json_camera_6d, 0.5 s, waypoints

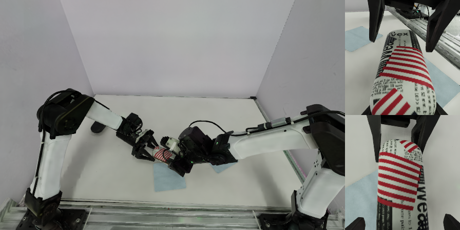R 12 175 668, -54 29 79, 46 -69 56, 81. L -73 169 721, 85 50 -15, -44 53 -73, 54. Camera 656, 1 -76 -65
{"right": {"position": [0.012, 0.175, 0.668], "rotation": [-0.711, -0.662, -0.239, 0.456, -0.692, 0.561], "gripper": 0.081}, "left": {"position": [-0.073, 0.169, 0.721], "rotation": [0.287, -0.683, -0.672, -0.437, 0.531, -0.726], "gripper": 0.054}}

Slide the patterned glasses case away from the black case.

{"right": {"position": [0.011, 0.192, 0.685], "rotation": [-0.733, -0.643, -0.222, 0.436, -0.694, 0.573], "gripper": 0.082}, "left": {"position": [-0.073, 0.169, 0.720], "rotation": [0.287, -0.685, -0.670, -0.428, 0.534, -0.729], "gripper": 0.043}}
